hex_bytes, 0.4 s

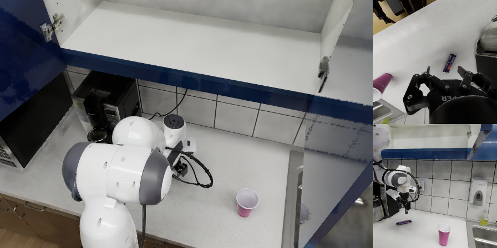R -63 1099 710, -7 99 11, -75 -13 65, 88. Camera 1270, 0 76 66, 100 0 0

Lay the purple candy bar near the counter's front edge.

6ED8DE9D187E81890400C
